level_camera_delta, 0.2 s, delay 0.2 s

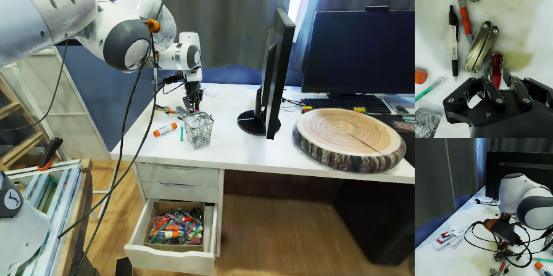R -65 485 917, 3 100 -4, 53 2 85, 38. Camera 500, 0 58 82, 100 0 0

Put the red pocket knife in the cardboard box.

R494500509504502504462
